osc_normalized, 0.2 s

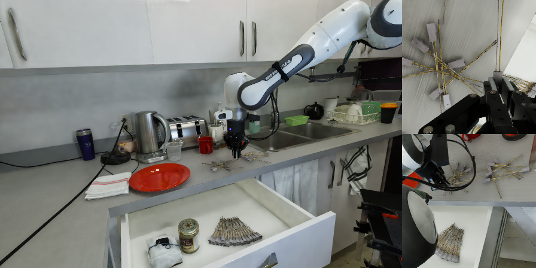R 659 -47 75, 2 -2 -100, -97 24 -3, 12. Camera 368 707 383, 51 -83 -24, -86 -51 -7

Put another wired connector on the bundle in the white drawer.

[-0.154, 0.335, -0.001, -0.048, 0.009, 0.490, 1.00]
